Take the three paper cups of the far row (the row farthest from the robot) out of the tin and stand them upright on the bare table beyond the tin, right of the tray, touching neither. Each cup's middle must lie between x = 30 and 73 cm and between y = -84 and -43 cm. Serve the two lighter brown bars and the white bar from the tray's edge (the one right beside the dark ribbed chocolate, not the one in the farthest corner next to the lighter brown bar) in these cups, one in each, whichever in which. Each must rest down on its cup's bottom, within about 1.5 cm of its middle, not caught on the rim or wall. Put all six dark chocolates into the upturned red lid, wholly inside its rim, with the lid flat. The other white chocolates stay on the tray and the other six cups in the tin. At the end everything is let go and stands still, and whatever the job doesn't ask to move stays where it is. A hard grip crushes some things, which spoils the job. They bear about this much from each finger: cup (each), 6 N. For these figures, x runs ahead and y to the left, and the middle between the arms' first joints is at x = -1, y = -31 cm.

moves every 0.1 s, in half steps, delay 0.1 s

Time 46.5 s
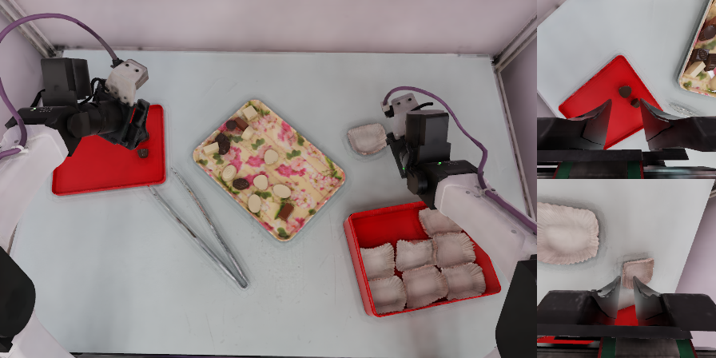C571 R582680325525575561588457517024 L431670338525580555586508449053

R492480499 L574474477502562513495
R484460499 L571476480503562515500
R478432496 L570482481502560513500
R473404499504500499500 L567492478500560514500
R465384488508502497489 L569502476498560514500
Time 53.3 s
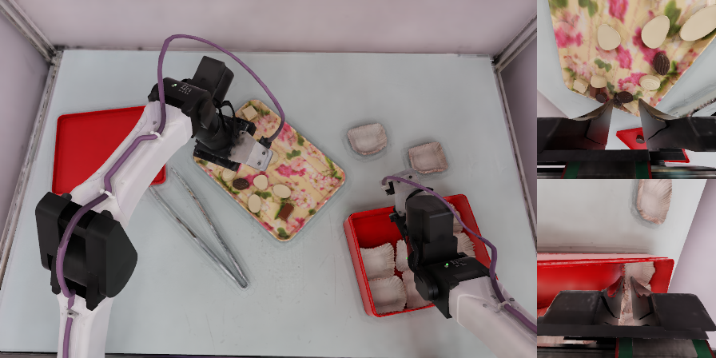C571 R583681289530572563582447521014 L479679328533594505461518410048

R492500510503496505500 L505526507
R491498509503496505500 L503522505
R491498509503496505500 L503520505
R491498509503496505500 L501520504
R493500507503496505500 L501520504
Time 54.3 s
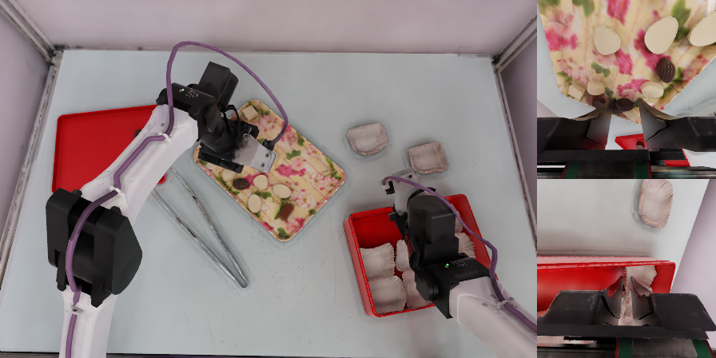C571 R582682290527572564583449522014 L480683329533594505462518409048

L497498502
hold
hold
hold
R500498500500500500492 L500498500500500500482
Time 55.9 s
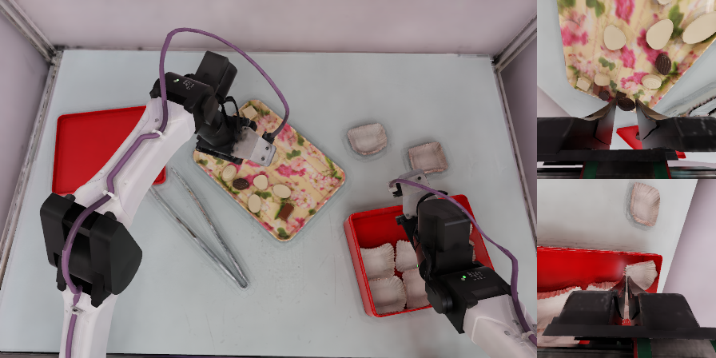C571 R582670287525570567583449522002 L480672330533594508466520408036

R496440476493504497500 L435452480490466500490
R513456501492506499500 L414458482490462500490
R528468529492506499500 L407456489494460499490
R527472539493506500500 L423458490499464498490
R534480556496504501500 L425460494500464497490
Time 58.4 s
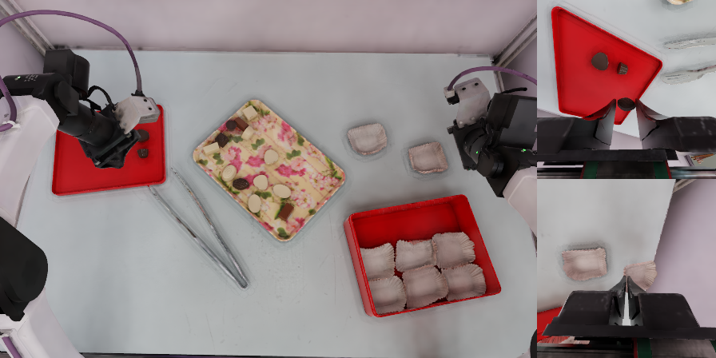C571 R608668325527576560588455518002 L422673321523597512554498416036

R501518519 L482502510506486501490
R501518516 L482500513506486501490
R502518513 L482498513506490501490
R501516509 L485496510506492501490
R499516506 L486496508506494501490
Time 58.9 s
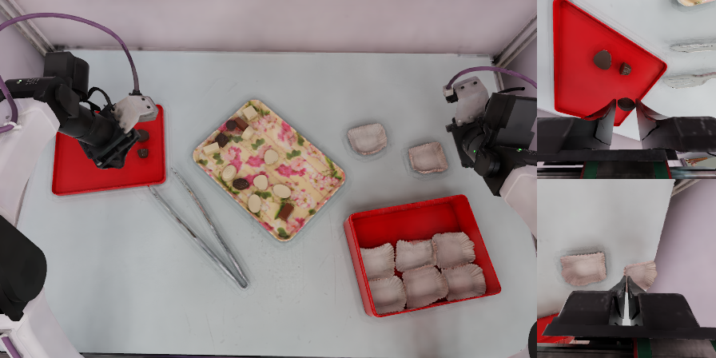C571 R608670327527574561587455517002 L421675322522597514559498419036

R500516503 L487496506504496499490
R500516503 L487494506
R500516503 L489490508506496501490
R500514503 L491490509
R498510501 L495490506
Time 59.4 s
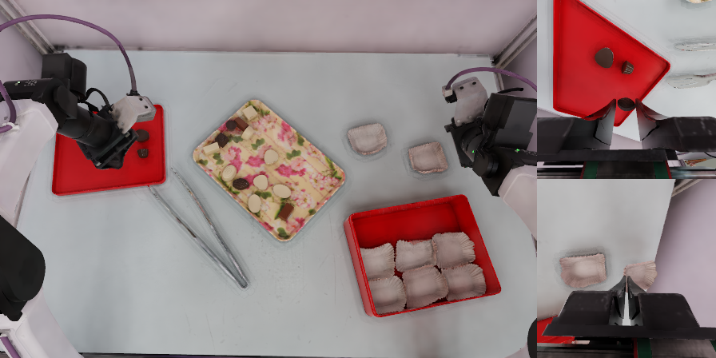C571 R608671328527574561587455517002 L420676322522596515561499421036

R500504500 L498492504
L500492503
L498492501
L498492501
L500492500
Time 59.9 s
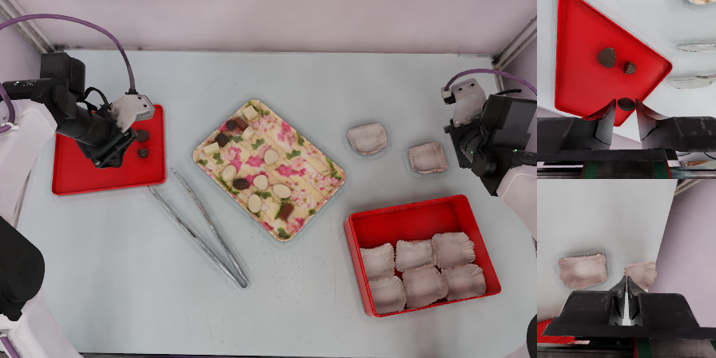C571 R608672328526575561588455517002 L420676323521596516561500421036

L500492500
L500494500
hold
hold
hold
hold
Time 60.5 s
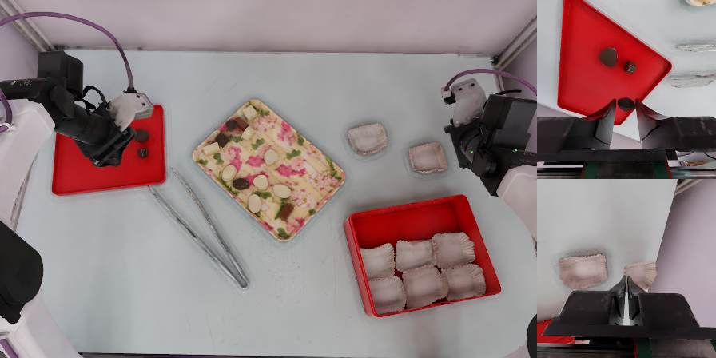C571 R608672328526574561588455517002 L420674323521596517561501421036

R500514500 L504516502
R498524501 L508526504
R498532501 L509532506
R500534503 L509536506
R501530504 L509536506
R499524506 L509538503
R500518507 L508536501
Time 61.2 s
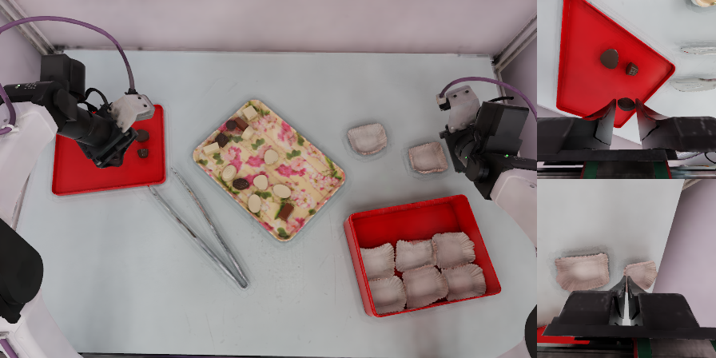C571 R608677327526575561588455517002 L420676324521596519562502421036

R500518507 L510538500
R501522504 L509540499494504499490
R500522503 L508542497494504499490
R500518503 L508540497494504499490
R500512503 L510536498494504499490
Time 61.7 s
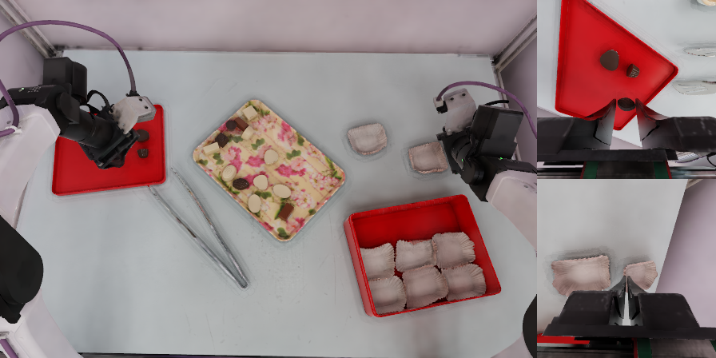C571 R608680327526575561588455517002 L420678324521596520562503422036

R500506503 L510532498494504499490
R500504503 L510530498494504499490
R500506503 L509530496492504499490
R500504503 L509530496492504499490
R500504503 L508528497494502499490
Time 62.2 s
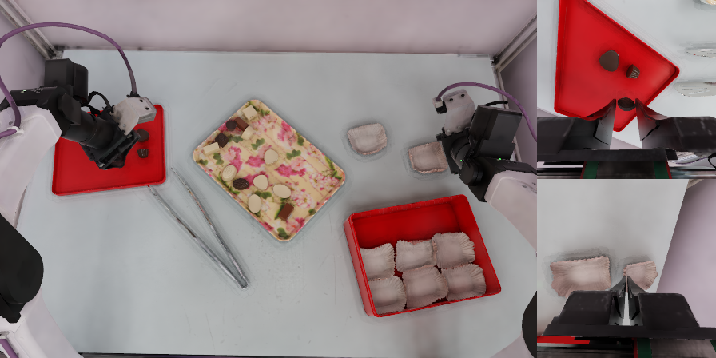C571 R608680328526574561588455517002 L420680324521596519562502422036

R500504500 L506520498
L506506501
L504498502
L504500499
L504500499
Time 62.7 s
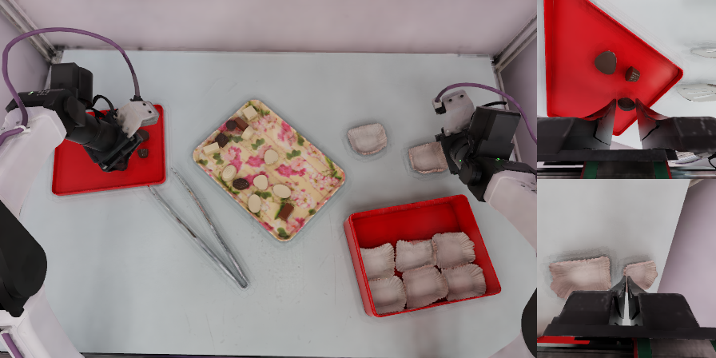C571 R608681328526575561588455517002 L420683324521596517562501421036

hold
hold
hold
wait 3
R500500500500500500522 L500496500500500500514
R500500500500500500522 L500496500500500500511
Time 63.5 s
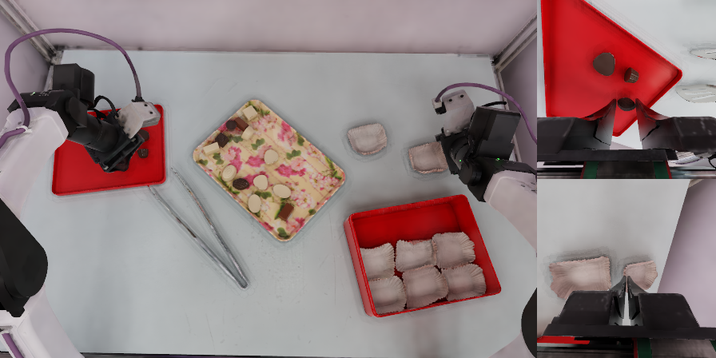C571 R608681328526575561588455517005 L420683323521596517562500421036

R500498500500500500517 L500496500500500500509
hold
hold
hold
hold
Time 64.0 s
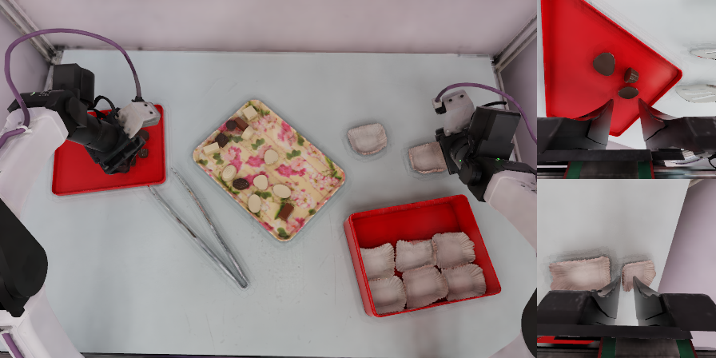C571 R608681328526575561588455517024 L420683323521596517562500421047

R488474501
R477448499
R460428491497494502500
R446404489494488502500
R442396494497486502500
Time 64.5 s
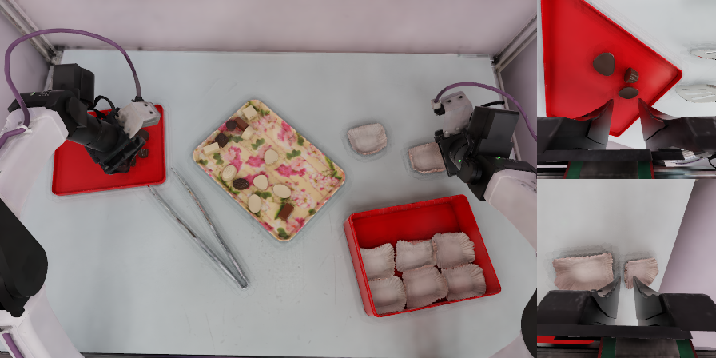C571 R606680326525577558588457519024 L420683323521596517562500421047

R429410489495484503523
R417438475492482506523
R404464460485480506516
R426472467487484506500 L500496503
R426472467489486505500 L500498503
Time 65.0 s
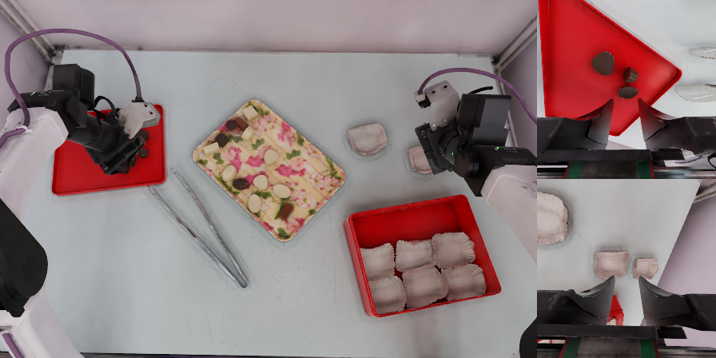C571 R593670324518580557587460529047 L420683323521596516562500421047

R426472464489486505500 L500498503
R410470462487484506500 L501496504
R425468469492486506500 L501496504
R427466468492486506500 L500498503
R427466468492488506500 L500498503
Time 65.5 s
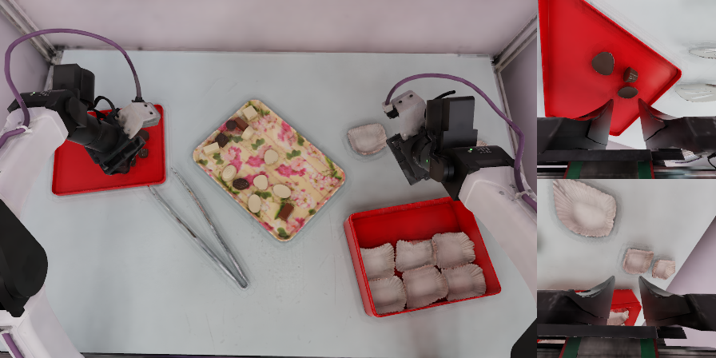C571 R579671319510585551585466540047 L420683323521596516562500421047

R413464466490484507500
R427462475495486506500
R426462474495486506500
R428464470493488507500
R413462466491484509500
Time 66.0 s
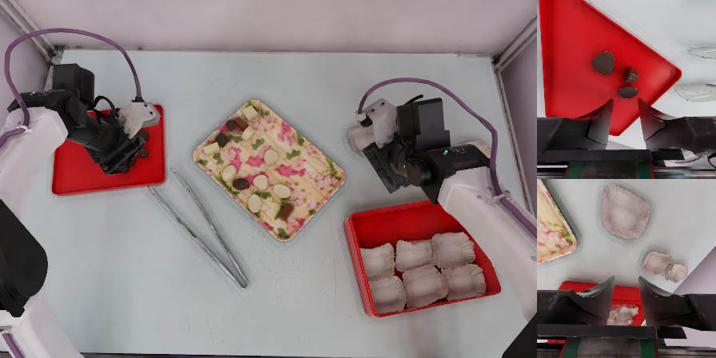C571 R567671314504589546582471549047 L420683323521596517562500421047

R427462473495486506500
R425466469493486507500 L498486501
R427472465490486507500 L496474501
R414472460489484508500 L494462499
R429474469492486506500 L494468495
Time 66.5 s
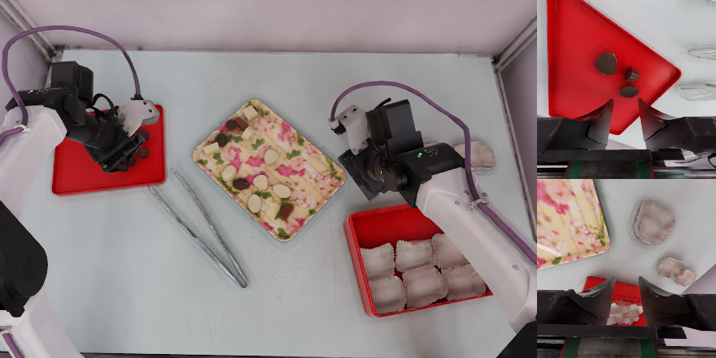C571 R553670310497591541579476557047 L420681324521596517562501421047

R427480465489486505500 L499462491
R428486463485486506500 L502456489499498498500
R414490460482484505500 L504444492
R430496466483486504500 L504452492
R430504459482486503500 L515454494500496497486
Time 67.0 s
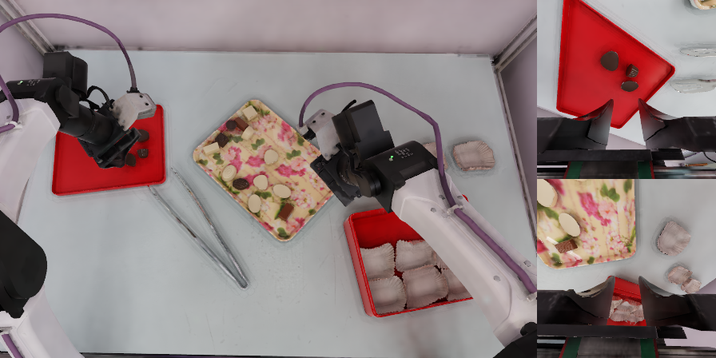C571 R539666306489592537574482565047 L420675324521596518562501421047

R432506455480486502500 L527460493499494496486
R416502453481484504500 L538460495499492496490
R432498462485486503500 L531468495499492496500
R433504459483486504500 L542472497501490494500
R438508460482486503500 L546478500501488494500
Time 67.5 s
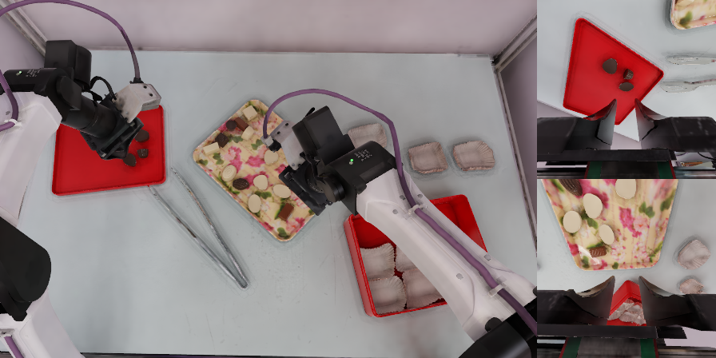C571 R525668301484594530568489572047 L425670325522596519563501422033

R433510464482486503500 L551478503502488496500
R435510462482486503500 L549478507504490495500
R452510465484488501500 L543480509505488497500
R469508473488492501500 L535486508505488497500
R480508478490494500500 L528490509503488498500
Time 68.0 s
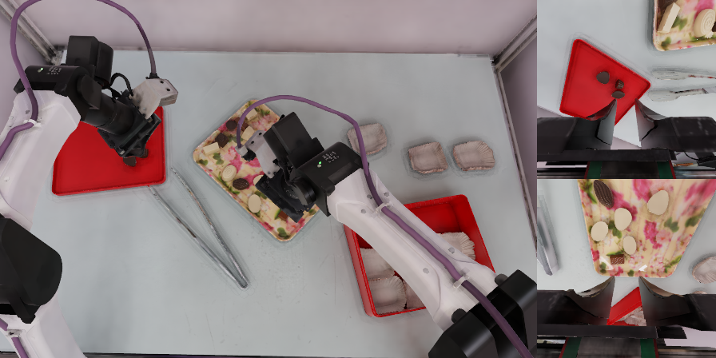C571 R514671297480595522563496577047 L435668325523595519566499425033

R483508480490494500500 L525490512506490498500
R482508481490492500500 L520490515506492498500
R483506483493492500500 L517492515506492498500
R483502483493492500500 L516492516506492498500
R481502484493492500500 L516496516504492499500
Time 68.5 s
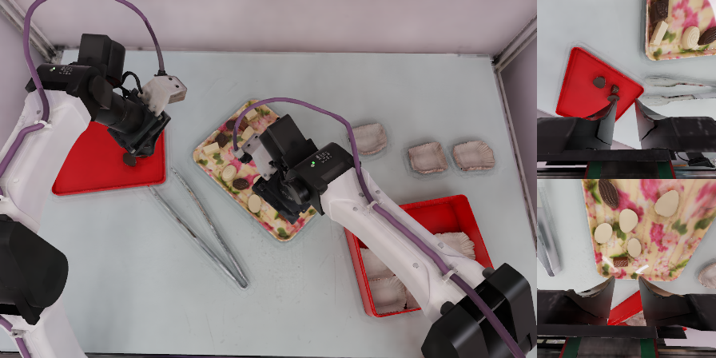C571 R513673297479596520563498578047 L439667326524595520567499426033

R481502484494492499500 L515498514506492501500
R484502484494492499500 L509500513506494501500
R489498484494494499500 L502506510503494500500
R490496485496494501500 L497506509504494502500
R491496487496494501500 L494506509502494503500
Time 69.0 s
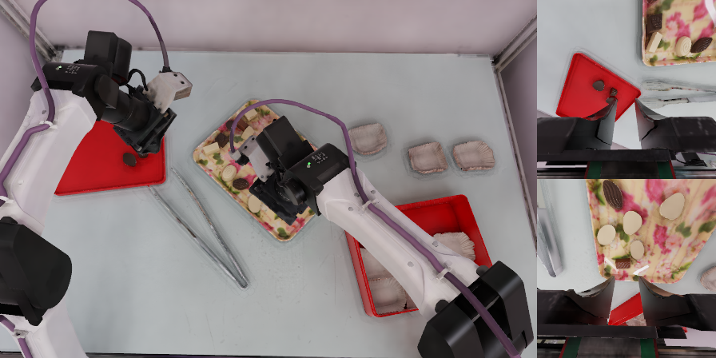C571 R512674296479596518562499578047 L442666327525594522568499427033

R491496487497494500500 L494506509
R492496489497494500500 L493506507
R495496489 L493506507
R498498494 L495506506
L497506502
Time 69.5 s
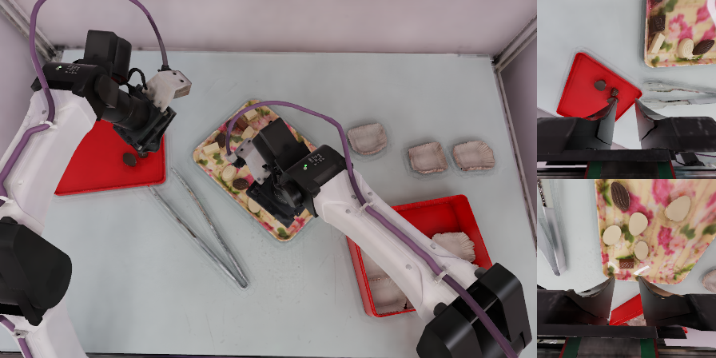C571 R510673295478596517561500580047 L442666328523594523570501428033

L498506501
L499506498
L499506498
L499506498
L499506498
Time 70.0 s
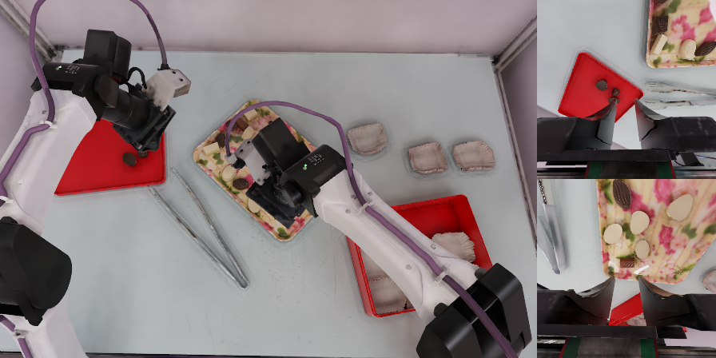C571 R510673294478596516560500580047 L442666328523594524570502429033

L500506497
L499506498
L499506498
L500506497
L500504497
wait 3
R500516503
R498532504
R496536505
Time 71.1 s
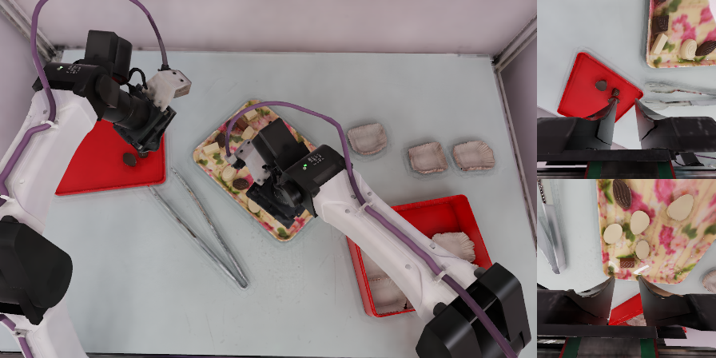C571 R510674294478596516560500580047 L442666328522594524570501429033

R498544504
R500542500
R502538499
R502532499
R500530500
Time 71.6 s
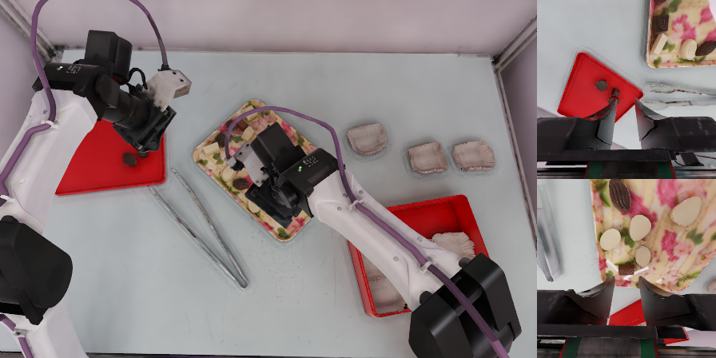C571 R510679295478596516560500580047 L442666328522594524570501429033

R500530500
R500532497
R502532496
R504526495
R502520496
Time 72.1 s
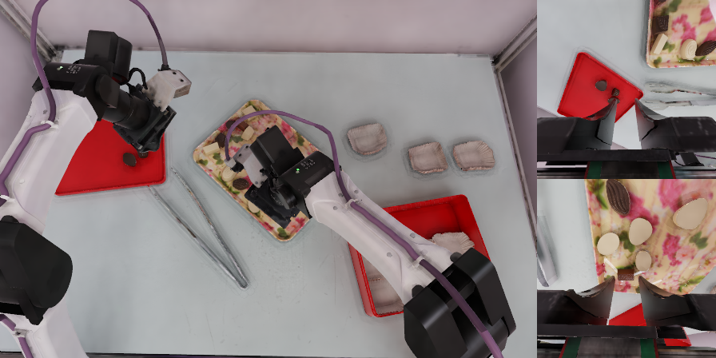C571 R509682296478596517560500580047 L442666328522594524570501429033

R503516493
R503514493
R504514492
R504514492
R504512492
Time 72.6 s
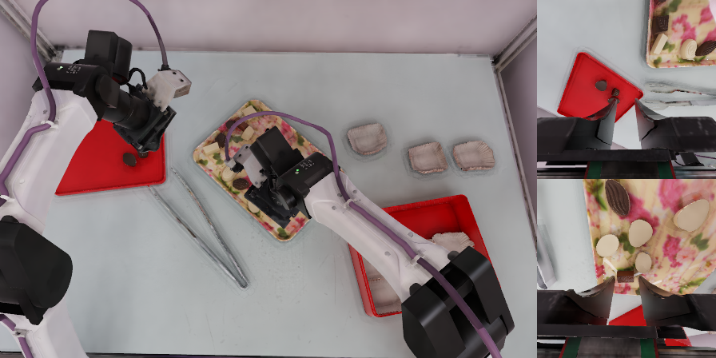C571 R509683296478596517560500580047 L442666328522594524570501429033

R502506496
hold
hold
hold
hold
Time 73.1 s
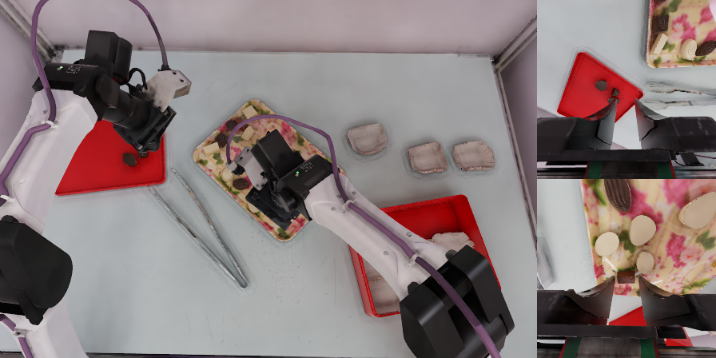C571 R509684296478596516560500580047 L442666328522595524570501429033

hold
R500498500499500498483
R500498500499500498483
R500498500499500498487
R500498500499500498495
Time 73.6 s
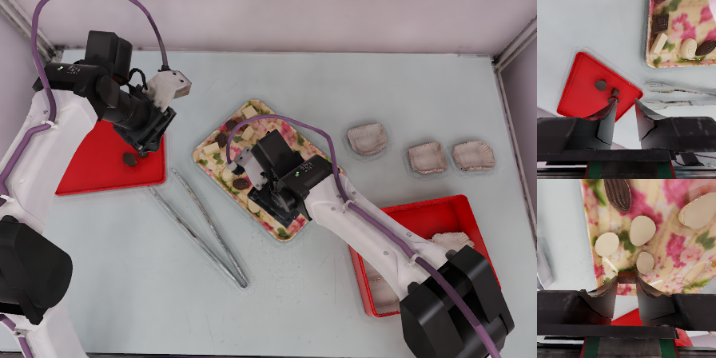C571 R509684296478596516560500580034 L442667328522595523570501429033

R500498500499500498495
R500498500500500500495
R500470497500500500505
R500442497
R511416502500506500500
R518396509501512502500
R523406506502514503500
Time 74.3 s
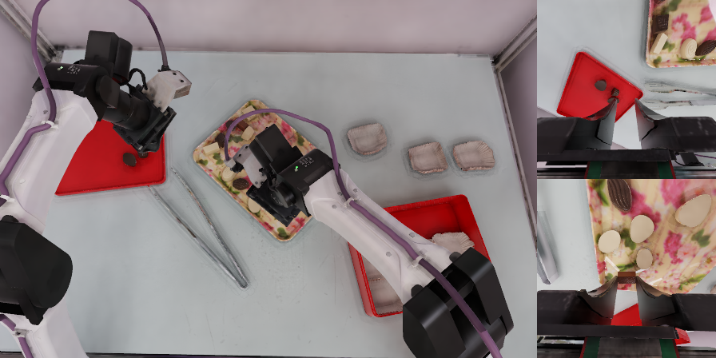C571 R509680295479597515560501580034 L442667328522595523570501429033

R552422515502518503490
R576438522504522502490
R598446536505526504490
R581454532507522503490
R579462526507520503490
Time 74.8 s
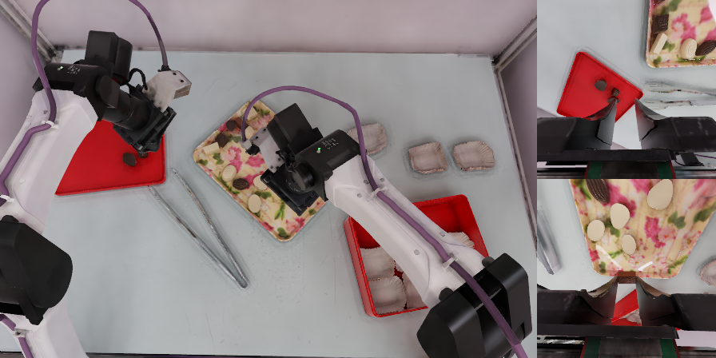C571 R520672300481597516569501572034 L442667328522595523570501429033

R578468521504520502490
R589472523504520502490
R575470521504518502490
R582470523507518503490
R579470523507518503490
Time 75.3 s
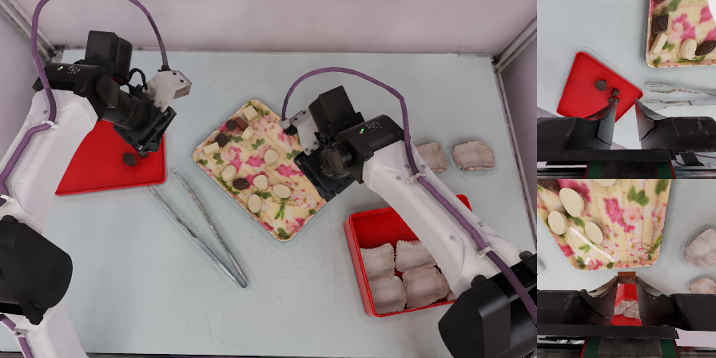C571 R532671305484597518577501564034 L442667328523595523570501429033

R588470524507518503490
R569470522507514503490
R579472526507516503490 L521500505500498497500
R579472526507516503490 L541500510502496496500
R587470530507516503490 L559500515504494495500
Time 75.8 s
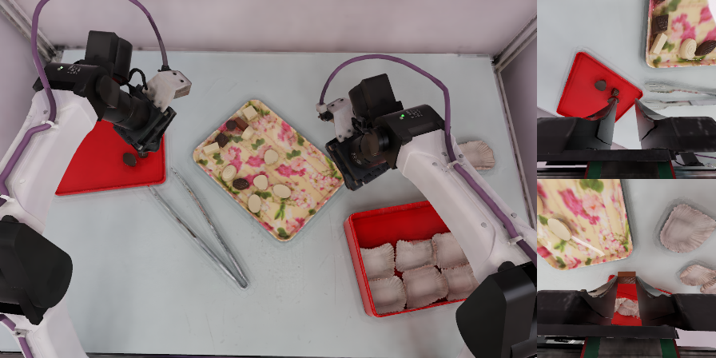C571 R546671309487597519584501553034 L442667328523595523570501429033

R568470524508512501490 L556500517505494497500
R572470530509514503490 L559498525507490495500
R574474533508514501490 L557492536509488496500
R583476539508516501490 L562488544514486495500
R569480532507512503490 L551486542513488498500
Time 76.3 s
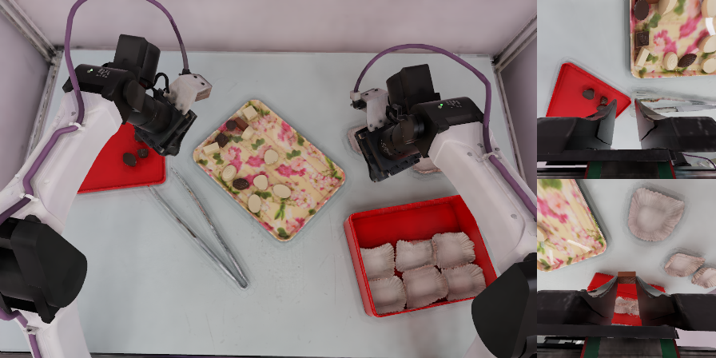C571 R559669314489597522590500544034 L453668327524595521572497430033

R577494529504514502490 L553488538513488498500
R576502525500516503490 L551490542513486498500
R582502530500518503490 L555494544514484500500
R564498526501512502490 L543494541514486500500
R569502522501514502490 L543496541514486500500
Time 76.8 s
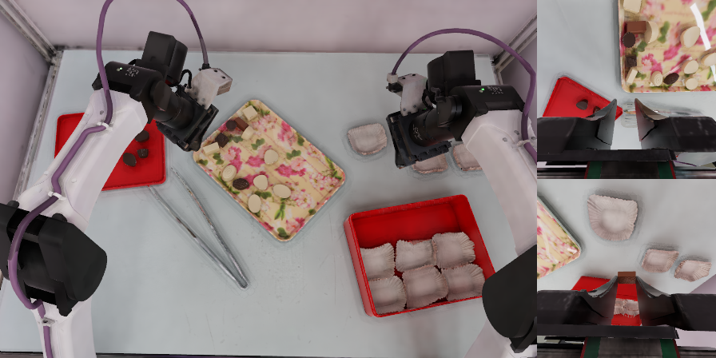C571 R573669320492596525594500533034 L463669329526594523574496433033

R564504519501512502490 L536494541514486500500
R562506523501512502490 L534492545516488499500
R556506522501510502490 L533494543514488500500
R553504517501510502490 L530492540516490501500
R537498511501506502490 L522490538516492501500
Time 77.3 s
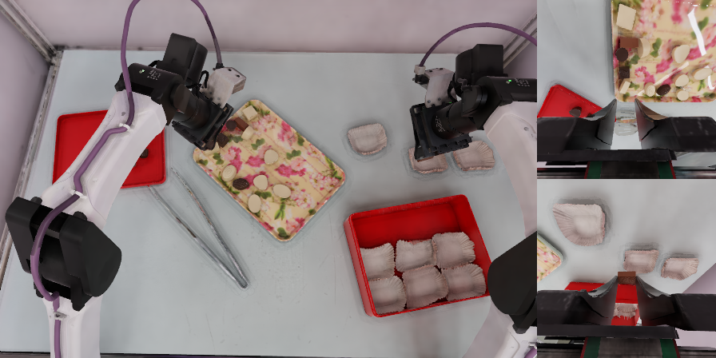C571 R584671324494597525597500524034 L470671331526593525577496436033

R527502508503504500490 L514492534514492502500
R522504507503504500490 L512494535514492500500
R525508507 L511496536514492500500
R526514509503506500490 L514498537514492500500
R525516512504506502490 L514500534514494500500
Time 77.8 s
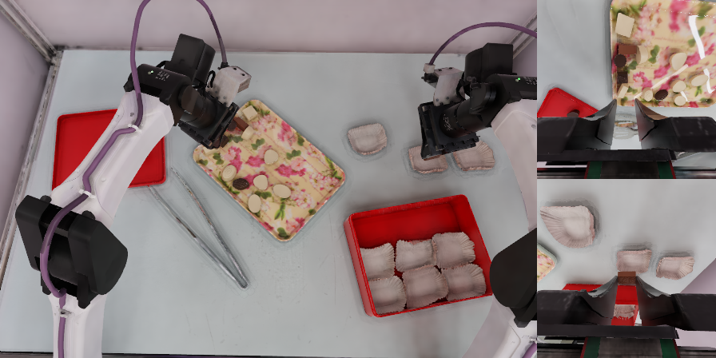C571 R587672325495597524598500521034 L472672332526593526578496438033

R528516512506508501490 L514502534513494501500
R526512513506508501490 L513502532513494501500
R521508512506506501490 L509500530511494502500
R516508509504504502490 L507494531514494502500
R515506507 L506490530514494502500
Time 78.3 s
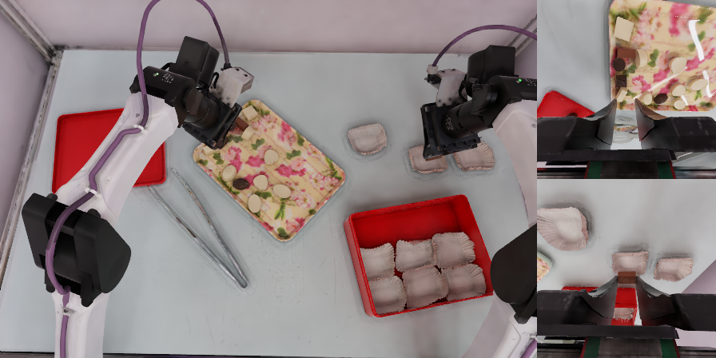C571 R589674325495597525598500520034 L474674332526593526579496438033

R516502509506504501490 L507488531514496502500
R516502509506504501490 L506488530513496501500
R515502507506504501490 L504488527513496501500
R513502505 L502490520510496500500
R506502501 L501494512
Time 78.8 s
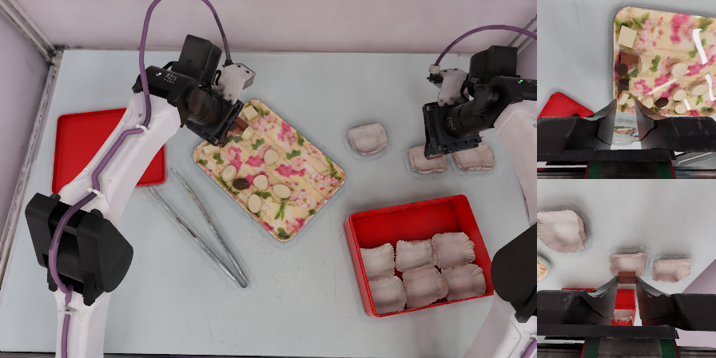C571 R591674326495596526598500519034 L474673335524592531580499440033

L501494504
R494498499 L501496502
R494496499
R497494500
R498494501 L502496499
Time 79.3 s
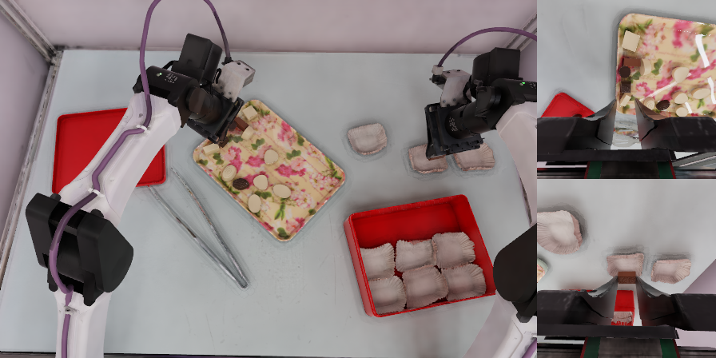C571 R592675326495596526598500518034 L474673336524591533580501440033

R500494500
R500494500
R500494500
R500494500
R500494500
R500494500
R500494500
R500496500
R500496500
R500496500
R502496499
R502496499
R495508503500496500490
R487520506500494500490
R487532506500494500490 L502516499
R489544505500494500490 L504530499
R489546505500494500490 L506536501
R489542505500494500490 L506546501
R490534510500494500490 L503550500
R489532508500494500490 L503552500
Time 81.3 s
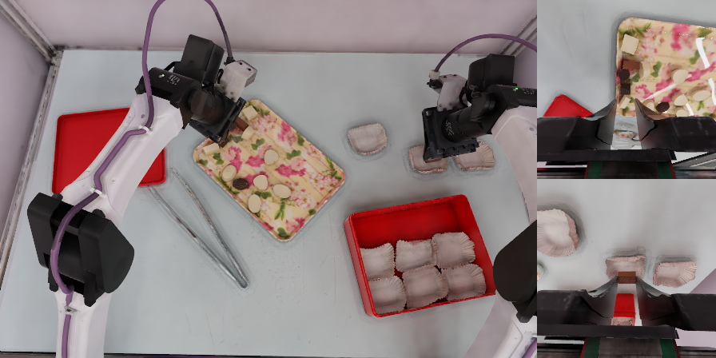C571 R592678326495596527598500518034 L475674337524591534580501440033

R489532505498494501490 L500550500
R490536502497494500490 L500554500
R488538501497494500490 L500558497494500502500
R488540501497494500490 L500562497492500503500
R488538501496494501490 L499562496492500503500
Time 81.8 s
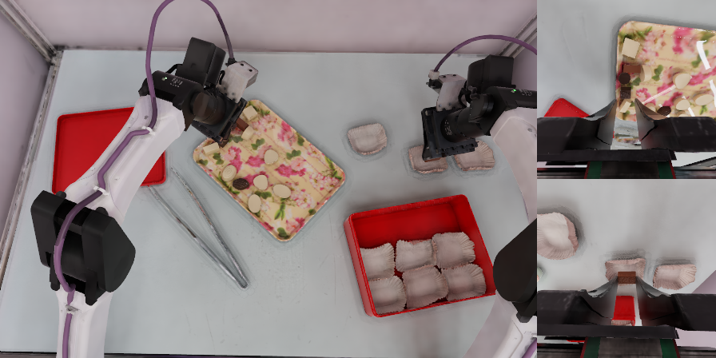C571 R592680327495596528598500518034 L476676338525590535580501440033

R490532502497494500490 L499554496494500502500
R490532502497494500490 L499542496
R491530504497494500490 L499534496
R490532502496494501490 L498534494
R490530500496494501490 L497534492
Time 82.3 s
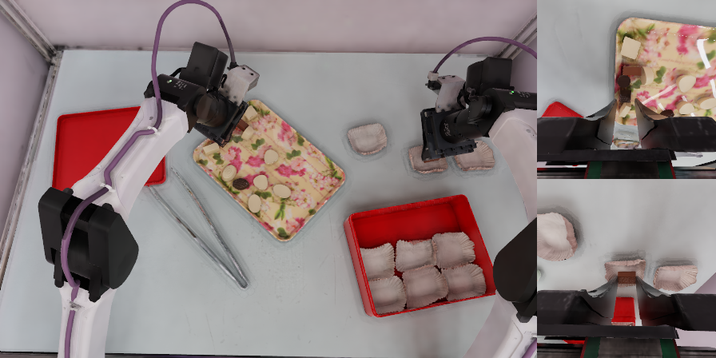C571 R592680327495596528598500518034 L476679339525591535580501440033

R490530500496494501490 L497534492
R492526499496494501490 L497530492
R494518499 L499518498
R499508498 L500510500
L500506500
